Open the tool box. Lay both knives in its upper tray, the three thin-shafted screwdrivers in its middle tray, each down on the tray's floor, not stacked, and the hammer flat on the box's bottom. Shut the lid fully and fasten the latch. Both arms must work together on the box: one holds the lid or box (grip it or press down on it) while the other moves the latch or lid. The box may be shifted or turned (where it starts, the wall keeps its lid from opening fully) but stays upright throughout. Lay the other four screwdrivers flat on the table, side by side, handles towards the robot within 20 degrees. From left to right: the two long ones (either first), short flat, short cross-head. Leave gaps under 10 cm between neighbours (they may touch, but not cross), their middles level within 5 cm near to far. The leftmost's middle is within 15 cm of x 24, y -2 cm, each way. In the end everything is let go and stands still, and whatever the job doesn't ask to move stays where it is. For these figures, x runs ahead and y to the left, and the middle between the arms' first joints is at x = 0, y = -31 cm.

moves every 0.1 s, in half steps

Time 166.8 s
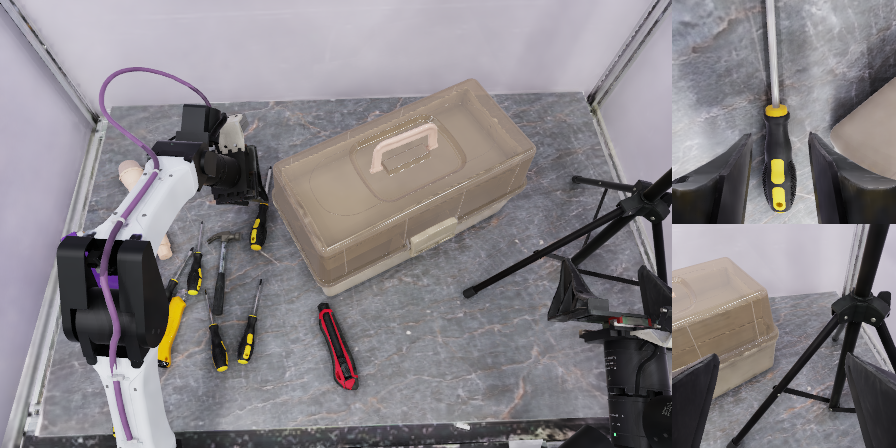C564 R580634301509485598600502491089 L460699365536585539593464494037

L514564491487500495500
L513562489488500494500
L512556488489500496500
L509552487489500496500
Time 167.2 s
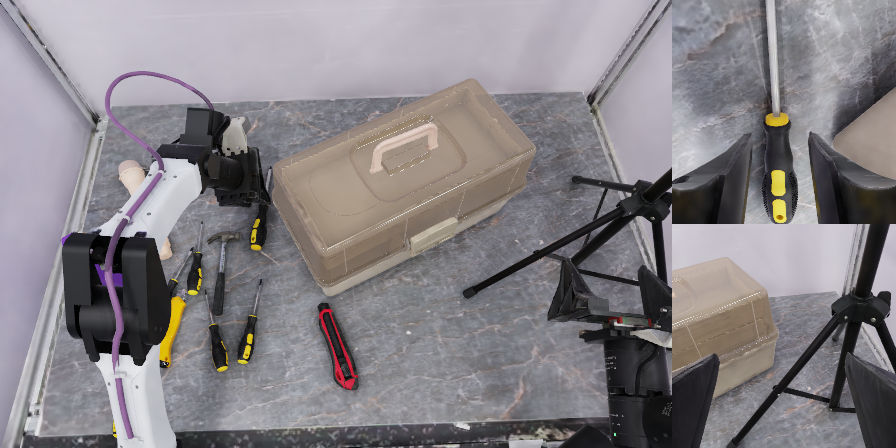C564 R580634301509485598600502491089 L460702365536585539593463494037

L509548487488500497500
L509546487488500497500
L507546486488500497500
L507546486488500497500
